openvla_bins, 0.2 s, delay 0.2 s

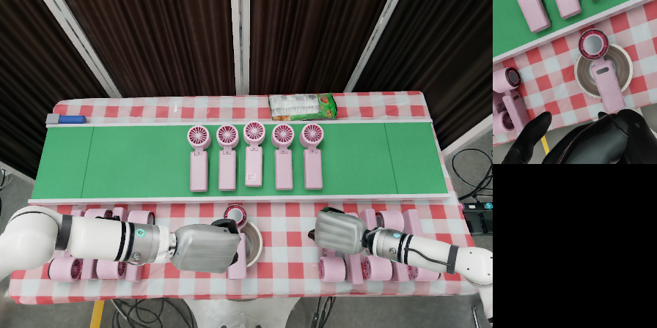R 208 163 790, 13 40 91, -98 -5 17, 48, tips -31 93 118, -47 131 134, -42 84 79, -49 82 58, -69 84 49. L -65 145 634, -10 18 98, 94 35 3, 46, tips 17 93 119, 37 129 140, 40 86 94, 46 86 65, 62 90 52. Camera 889, 0 -37 -93

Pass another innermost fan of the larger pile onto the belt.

129 129 128 127 128 128 107 128 128 128 128 128 128 128 128 128 128 128 128 128 128 128 128 128 128 128 128 128 128 128 128 128 128 128 128 128 128 128 128 128 128 128 128 128
